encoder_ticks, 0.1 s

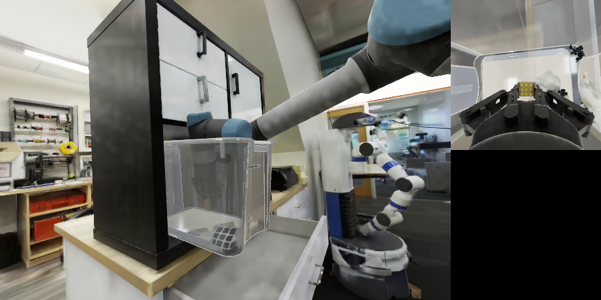R joints -182 -47 66 -120 -106 93, 802 38 129, 16 -28 -95, -98 9 -19, 27. Camera 398 527 281, 55 -83 4, -83 -55 -6
-23,1516,2804,681,842,3108,27

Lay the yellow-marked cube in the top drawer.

-23,1495,2795,706,842,3108,0
